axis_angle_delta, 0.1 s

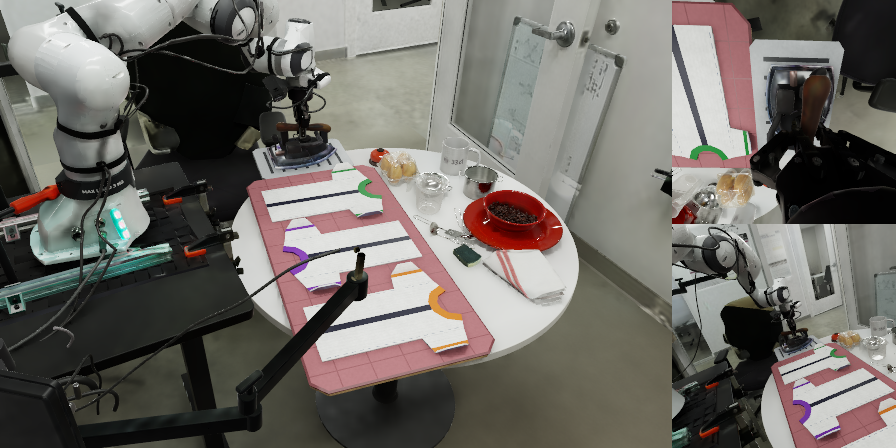R 614 411 103, -1 2 -100, 18 98 2, 26. Camera -33 -1011 894, 38 71 -59, 88 -47 0

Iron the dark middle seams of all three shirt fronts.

position: 0.2 -0.6 -0.4; rotation: -0.82 -0.56 0.09 1.0; gripper: 0.0
